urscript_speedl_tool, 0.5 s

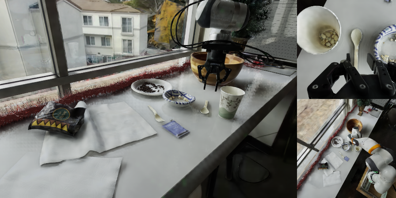R 278 293 706, -10 94 -33, -94 2 34, 43. Camera 384, 2 45 89, 100 -3 0

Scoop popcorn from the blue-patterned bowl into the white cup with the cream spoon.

speedl(in_tool([-0.008, 0.000, 0.020, -0.01, 0.00, 0.01]), a=5)
rq_move(131)
